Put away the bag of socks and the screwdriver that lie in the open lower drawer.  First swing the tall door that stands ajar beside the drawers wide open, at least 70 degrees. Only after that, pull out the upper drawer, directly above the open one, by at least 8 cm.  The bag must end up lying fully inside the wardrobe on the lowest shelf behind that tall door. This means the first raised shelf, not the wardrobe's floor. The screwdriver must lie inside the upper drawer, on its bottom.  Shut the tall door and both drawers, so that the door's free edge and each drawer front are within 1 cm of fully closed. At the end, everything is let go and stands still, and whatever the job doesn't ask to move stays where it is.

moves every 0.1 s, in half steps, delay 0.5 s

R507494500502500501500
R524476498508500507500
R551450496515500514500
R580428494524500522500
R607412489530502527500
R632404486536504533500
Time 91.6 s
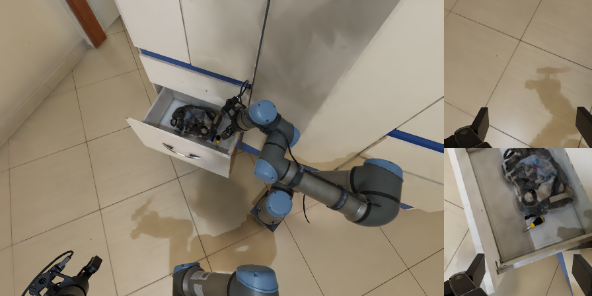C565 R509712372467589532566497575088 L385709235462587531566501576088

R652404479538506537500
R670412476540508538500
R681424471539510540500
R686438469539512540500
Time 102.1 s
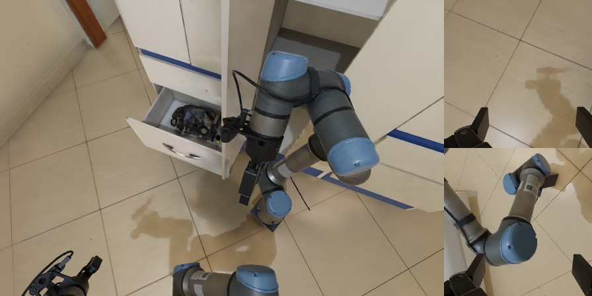C565 R518636278487579439539560570088 L385709235462587531566501576088

hold
R497504501501502498500
R495516504504504493500
R490534508508510486500
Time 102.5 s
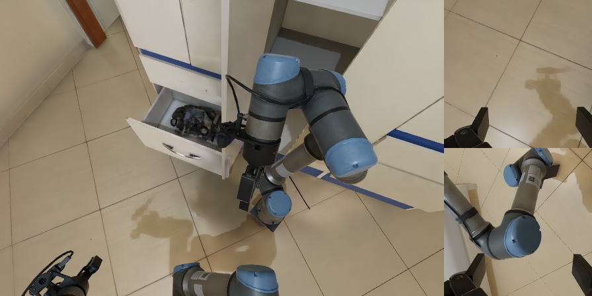C565 R518636277489579439540560570088 L385709235462587531566501576088

R486556515515516479500
R483574520519522472500
R484588527524526468500
R485602533528530465500
R487614541535534465500
R490620548540538464500
R490624555547542465500
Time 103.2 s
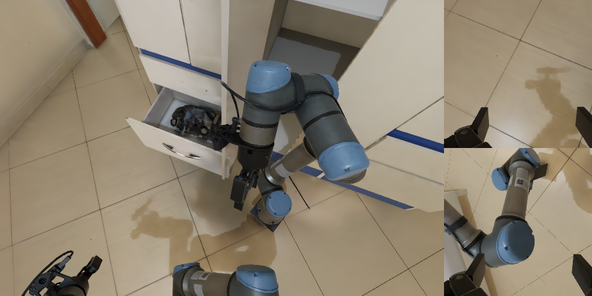C565 R515644279493584446552549570088 L385709235462587531566501576088

R494626561550544467500
R497626568555544470500
R501622573558542474500
R499618576561540480500
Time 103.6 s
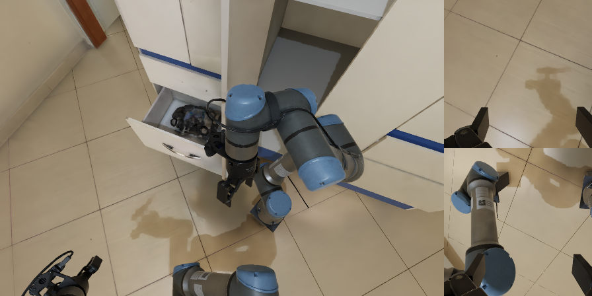C565 R513664286503594465574521564088 L385709235462587531566501576088

R499610579564538487500
R497600582564536494500
R497590582566532500500
R496582581564528506500
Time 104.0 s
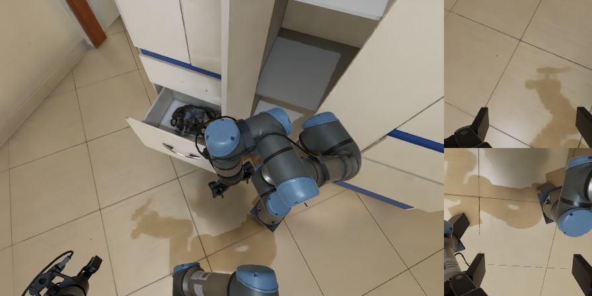C565 R512686298517598495590487542088 L385709235462587531566501576088

R491572576562522509500
R487562572556518515500
R484552565552512517500
R484544558549508520500
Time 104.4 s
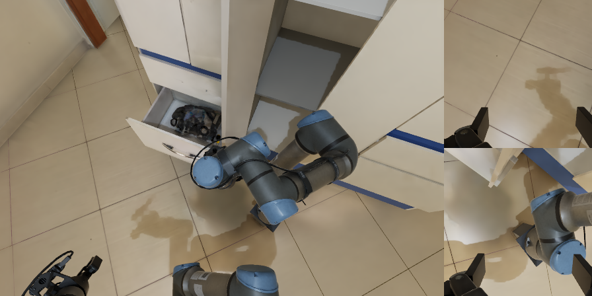C565 R511705313525593529595471512088 L385709235462587531566501576088

R484536551544506520500
R482530543537504520500
R484524535529502517500
R485520526524498514500
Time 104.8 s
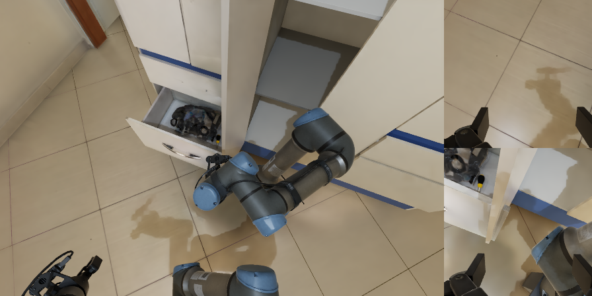C565 R509717326523578557597479490088 L385709235462587531566501576088

R489514519517498510500
R493508512510498506500
R499502506
R501500503
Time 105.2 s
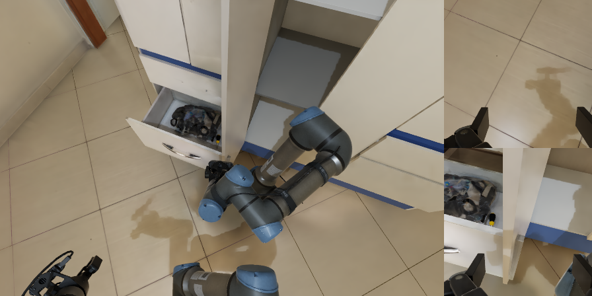C565 R506723334516564575598494484088 L385709235462587531566501576088

hold
hold
hold
R505500510
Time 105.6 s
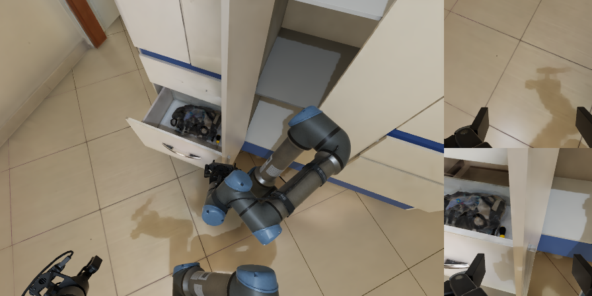C565 R505725337513559580599500484088 L385709235462587531566501576088

R510500522
R514500532
R514500532
R509502520
R509502520
R510500522
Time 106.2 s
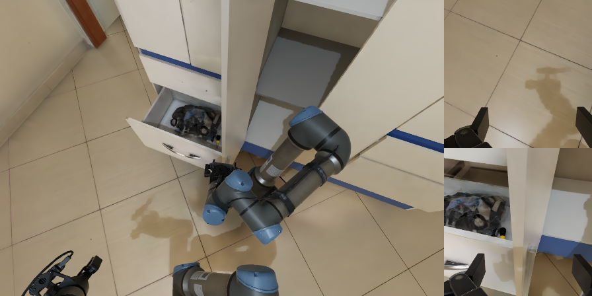C565 R505725339513559580599500485088 L385709235462587531566501576088

R515500530
R513500524
R510500515500500500491
R508500507500500500491
